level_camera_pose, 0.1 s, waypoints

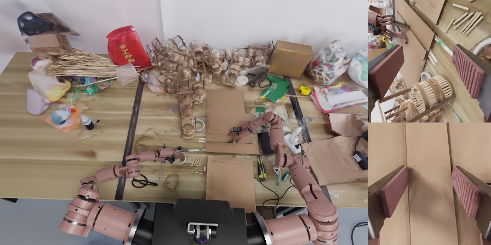R 290 1230 681, -48 87 8, 15 -1 99, 49. L -12 1132 530, 77 55 34, -50 84 -23, 54. Camera 1267, -1 84 55, 100 1 0
R572808420452587508515499599049 L497783383577555534450584477054

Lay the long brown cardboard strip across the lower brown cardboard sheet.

R572805412452588508514499599006 L497784382576555533450583477055
